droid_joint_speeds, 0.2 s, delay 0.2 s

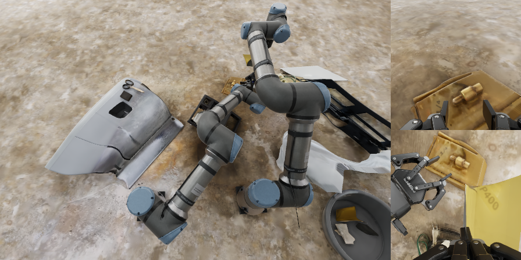R joints -92 -136 -42 -93 90 -91, 789 -416 226, -1 0 -100, 100 -2 -1, 3. L joints -133 -165 -32 -54 143 -66, 743 -312 66, 69 45 -57, 55 -84 0, 50. Camera -118 36 1047, 47 -3 -88, -6 -100 0

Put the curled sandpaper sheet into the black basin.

[-0.47, 0.17, 0.21, -0.39, 0.01, 0.11, 1.00, 0.00, 0.00, 0.00, 0.00, 0.00, 0.00, 0.43]
